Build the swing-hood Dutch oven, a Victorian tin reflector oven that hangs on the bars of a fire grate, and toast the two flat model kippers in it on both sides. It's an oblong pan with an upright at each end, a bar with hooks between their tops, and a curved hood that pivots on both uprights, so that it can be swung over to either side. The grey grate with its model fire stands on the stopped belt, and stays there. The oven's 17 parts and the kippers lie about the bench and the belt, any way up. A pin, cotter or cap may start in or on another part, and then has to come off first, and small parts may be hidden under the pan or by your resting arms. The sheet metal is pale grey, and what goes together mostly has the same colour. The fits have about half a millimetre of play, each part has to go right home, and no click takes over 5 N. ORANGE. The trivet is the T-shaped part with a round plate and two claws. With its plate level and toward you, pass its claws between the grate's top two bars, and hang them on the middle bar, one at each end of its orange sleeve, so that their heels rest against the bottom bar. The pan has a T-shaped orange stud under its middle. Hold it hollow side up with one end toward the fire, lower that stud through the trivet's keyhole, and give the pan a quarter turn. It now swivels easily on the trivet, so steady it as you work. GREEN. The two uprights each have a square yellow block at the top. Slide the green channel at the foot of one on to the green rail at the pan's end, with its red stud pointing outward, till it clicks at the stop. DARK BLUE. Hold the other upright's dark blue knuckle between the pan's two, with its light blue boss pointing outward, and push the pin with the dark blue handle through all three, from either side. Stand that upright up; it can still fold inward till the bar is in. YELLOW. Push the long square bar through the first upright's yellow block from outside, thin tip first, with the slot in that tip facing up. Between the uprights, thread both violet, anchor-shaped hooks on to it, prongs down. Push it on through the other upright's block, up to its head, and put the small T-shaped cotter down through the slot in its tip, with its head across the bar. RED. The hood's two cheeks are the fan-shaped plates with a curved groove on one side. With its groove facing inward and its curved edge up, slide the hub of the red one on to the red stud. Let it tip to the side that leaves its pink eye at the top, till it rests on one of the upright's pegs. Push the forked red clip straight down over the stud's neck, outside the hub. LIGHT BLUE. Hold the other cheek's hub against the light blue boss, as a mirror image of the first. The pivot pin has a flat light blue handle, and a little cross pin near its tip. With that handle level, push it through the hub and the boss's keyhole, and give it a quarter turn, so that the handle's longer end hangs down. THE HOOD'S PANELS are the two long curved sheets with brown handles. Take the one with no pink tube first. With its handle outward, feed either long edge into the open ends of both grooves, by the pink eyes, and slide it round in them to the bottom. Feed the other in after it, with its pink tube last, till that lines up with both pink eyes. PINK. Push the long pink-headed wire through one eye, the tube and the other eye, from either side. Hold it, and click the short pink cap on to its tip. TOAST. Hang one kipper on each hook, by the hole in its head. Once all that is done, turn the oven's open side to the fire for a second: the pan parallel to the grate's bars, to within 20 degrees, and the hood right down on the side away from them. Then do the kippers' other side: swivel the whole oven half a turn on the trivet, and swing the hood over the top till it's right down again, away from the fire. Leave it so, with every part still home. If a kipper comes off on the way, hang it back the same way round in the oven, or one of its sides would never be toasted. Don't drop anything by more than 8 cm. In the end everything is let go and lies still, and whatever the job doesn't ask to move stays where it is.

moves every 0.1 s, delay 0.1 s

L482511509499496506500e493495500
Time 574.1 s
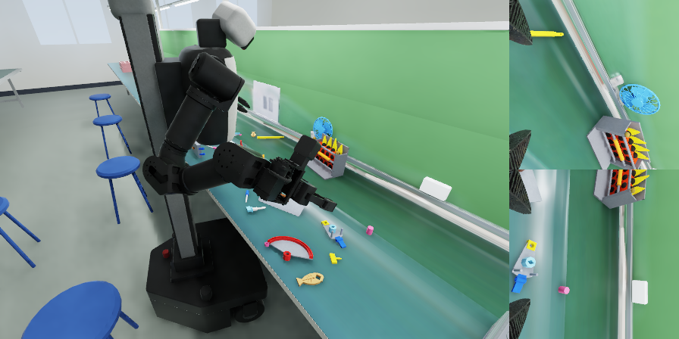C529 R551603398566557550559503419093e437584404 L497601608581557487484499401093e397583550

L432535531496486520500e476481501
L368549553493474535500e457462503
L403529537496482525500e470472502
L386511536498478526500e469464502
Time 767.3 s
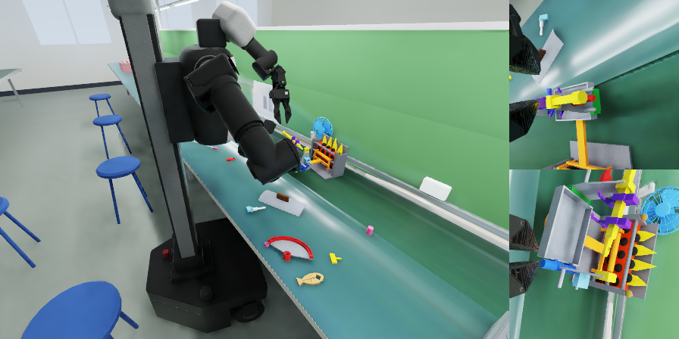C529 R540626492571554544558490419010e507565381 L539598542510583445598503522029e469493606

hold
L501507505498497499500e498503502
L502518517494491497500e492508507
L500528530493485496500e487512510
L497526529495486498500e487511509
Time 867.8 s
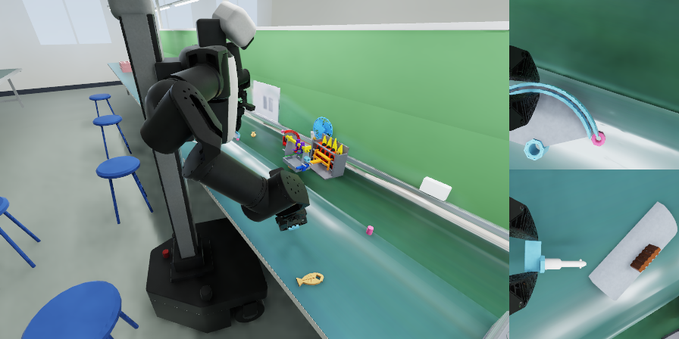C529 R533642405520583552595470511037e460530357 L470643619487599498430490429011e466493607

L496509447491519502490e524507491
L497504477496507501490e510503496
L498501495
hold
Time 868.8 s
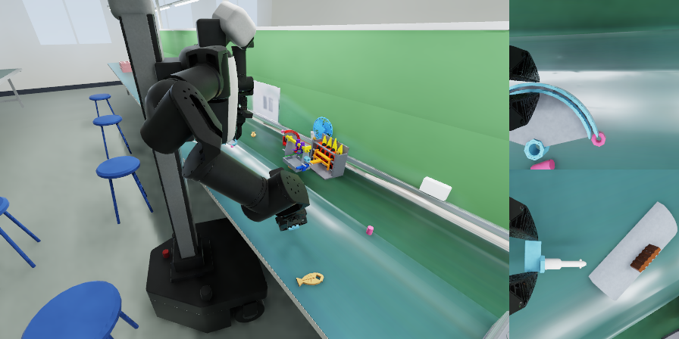C529 R533642405520583552595470511037e460530357 L470647602483598491416481449011e476497604

L500506499
L500505500
L501504500
L501504500
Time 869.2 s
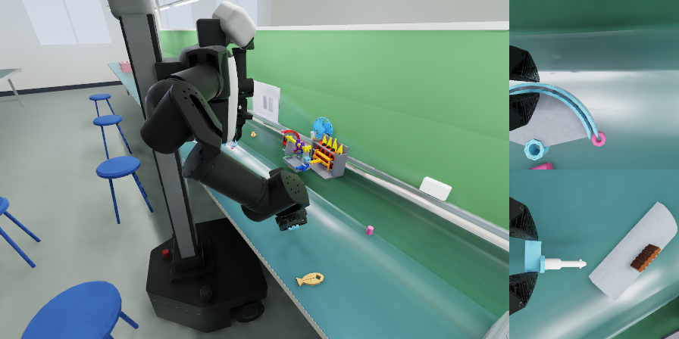C529 R533642405520583552595470511037e460530357 L470649601483598491416481449011e476499605

L500505500
L500505500
L500504500
L500504500
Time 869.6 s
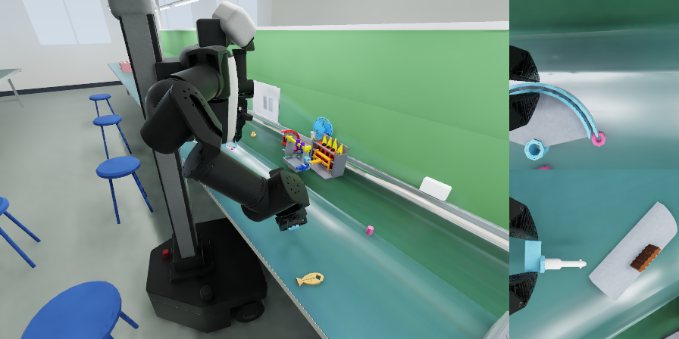C529 R533642405520583552595470511037e460530357 L470651602483598491416481449011e476500605

L500504500
L500504499
L501503500
L500503500
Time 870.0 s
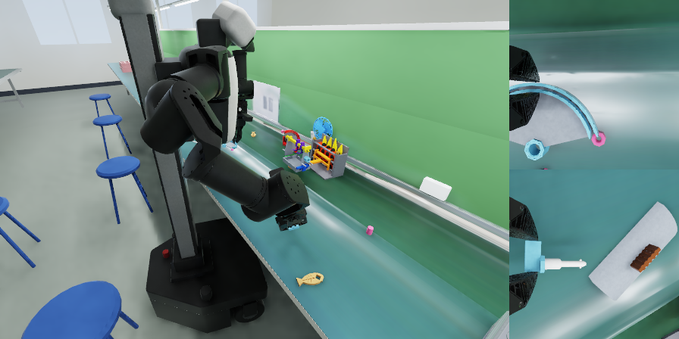C529 R533642405520583552595470511037e460530357 L470652601483598491416481449011e477502606

L500503500
L500504499
L501503500
hold
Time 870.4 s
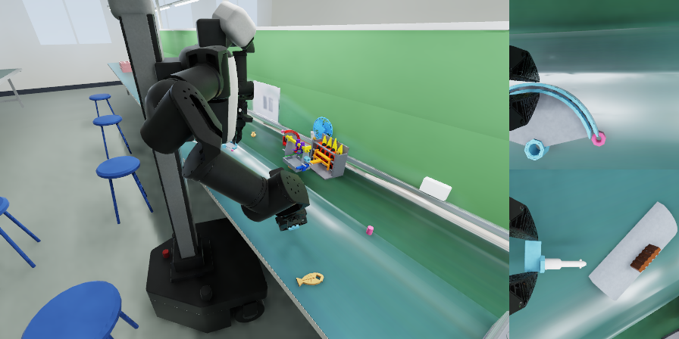C529 R533642405520583552595470511037e460530357 L470653601483598491416481449011e477503606

hold
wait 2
L500500500500500500514
L500500500500500500508
L500500500500500500506
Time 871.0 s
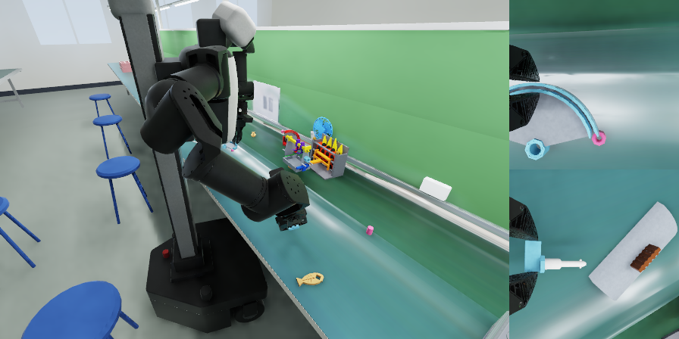C529 R533642405520583552595470511037e460530357 L470653601483598491416481449015e477503606

hold
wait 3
L501494500
L502488501
L502486502
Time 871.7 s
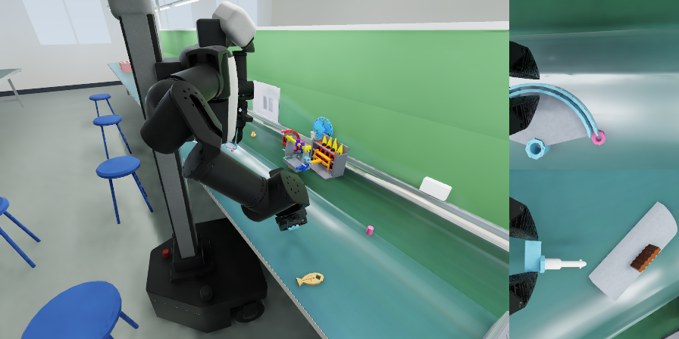C529 R533642405520583552595470511037e460530357 L470652601483598491416481449018e476502606

L502486502
L501485501
L502485501
L501491501
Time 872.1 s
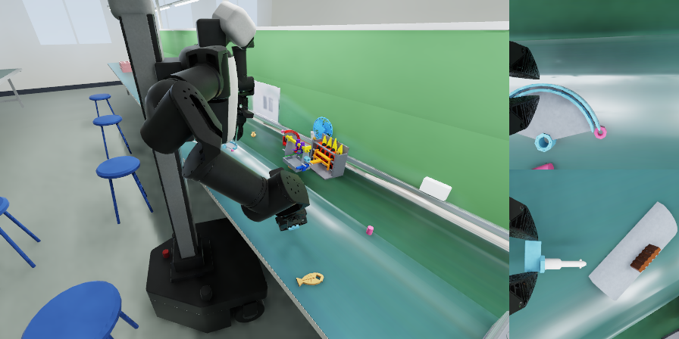C529 R533642405520583552595470511037e460530357 L471646602483598491416481449018e476497604

L500497501
hold
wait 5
L500500504501500501500e502501499
L502502517505499503500e507503498
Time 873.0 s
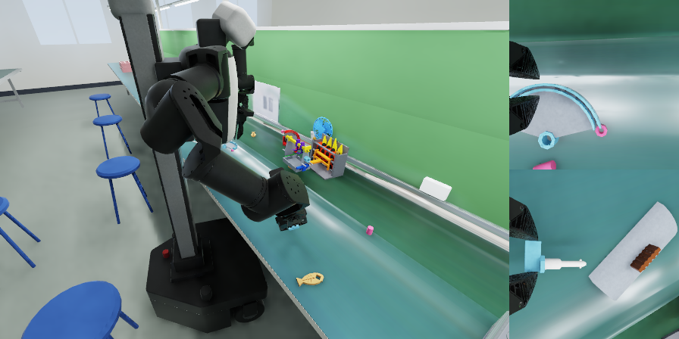C529 R533642405520583552595470511037e460530357 L471645602483598491416481449018e476495603

L505505533511499505500e515508495
L509506544516498507500e522513492
L512506547519497508500e527518489
L514504543520497509500e531523486
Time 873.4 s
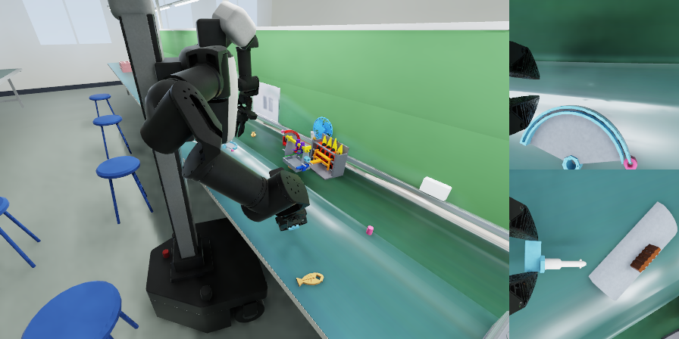C529 R533642405520583552595470511037e460530357 L472646617474596508420483442018e482499601

L514503533519496511500e532528484
L513503519518494511500e532532482
L509504502516493511500e530536480
L504504486513492512500e528538478
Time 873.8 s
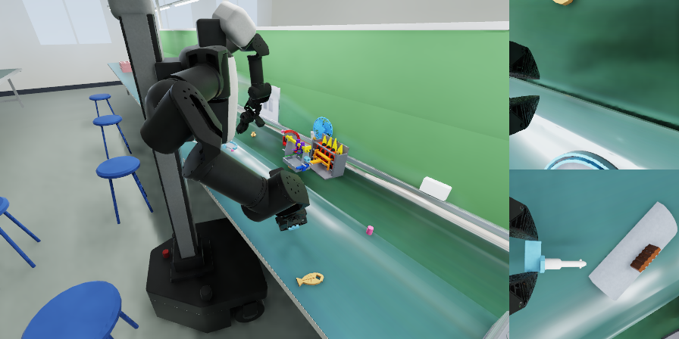C529 R533642405520583552595470511037e460530357 L476646629457585530428489431018e494509594

L498505471510491513500e524539478
L493505461508491513500e519538478
L489504455505492512500e515534480
L489503457502493510500e510528483
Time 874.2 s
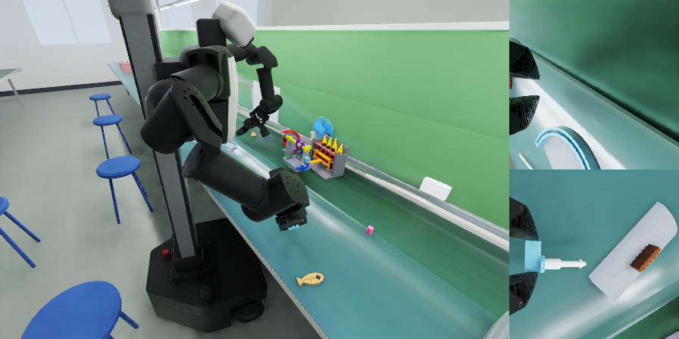C529 R533642405520583552595470511037e460530357 L472646618437570535441487420018e503524586

L491501465501494508500e506521487
L494501478501496505500e504513492
L498502490e501505497
L500501498
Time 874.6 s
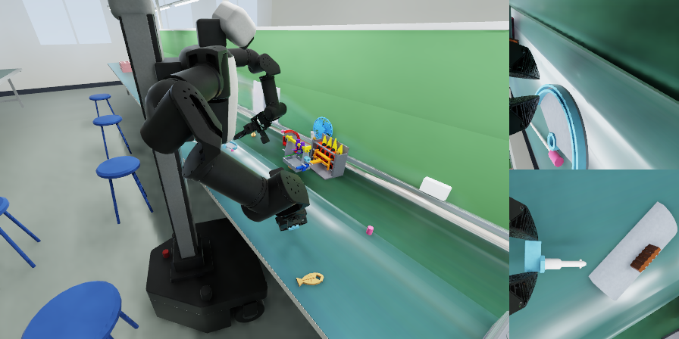C529 R533642405520583552595470511037e460530357 L469646606428562531449484416018e506532581

hold
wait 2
L496504502500500500509
L492508504500500500509
L489509505500500500507
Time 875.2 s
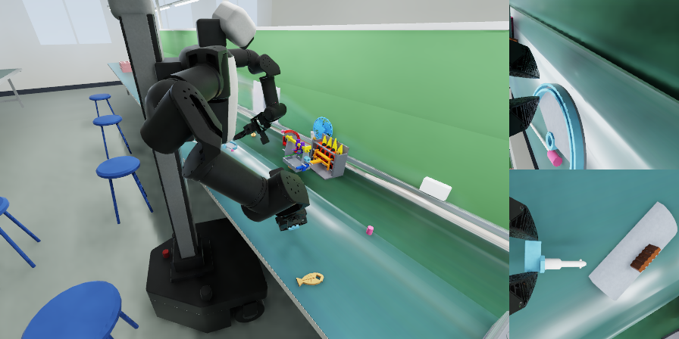C529 R533642405520583552595470511037e460530357 L468647606428562531449484416022e506533581

L489509506
L493505504
L494504504
L493506504
